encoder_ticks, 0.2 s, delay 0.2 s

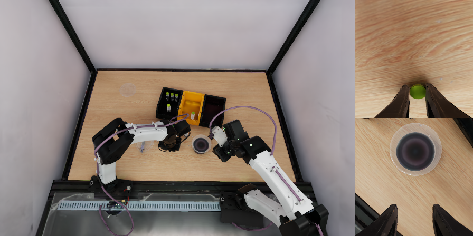R joints 31 59 51 -59 -7 -17, 187 -167 158, 27 31 -91, 76 -65 1, 36. L joints -49 108 65 -44 -3 -46, 223 49 16, 8 -1 -100, -7 -100 1, 16. Camera -133 -22 968, 49 5 -87, 11 -99 0
2404,2725,2632,1377,1963,1850,36,1486,3280,2792,1551,2017,1522,16

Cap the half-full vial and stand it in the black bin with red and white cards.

2404,2725,2632,1377,1963,1850,36,1485,3239,2855,1448,2012,1522,0
